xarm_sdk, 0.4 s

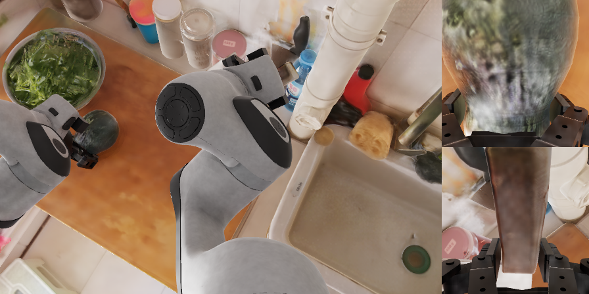R 595 -66 269, 56 -28 -78, -77 -52 -37, 32. L 498 319 50, 22 -14 -97, -55 -84 0, 65. Camera 223 -50 940, 34 5 -94, 14 -99 0
right.set_servo_cartesian([594.9, -65.9, 268.7, -154.5, -30.4, -69.4])
right.set_gripper_position(316)
left.set_servo_cartesian([497.6, 318.9, 49.7, -179.9, -14.9, -33.1])
left.set_gripper_position(649)

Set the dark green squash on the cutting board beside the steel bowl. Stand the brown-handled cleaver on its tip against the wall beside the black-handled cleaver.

right.set_servo_cartesian([661.4, -77.7, 295.5, -162.7, -43.7, -45.1])
right.set_gripper_position(0)
left.set_gripper_position(251)
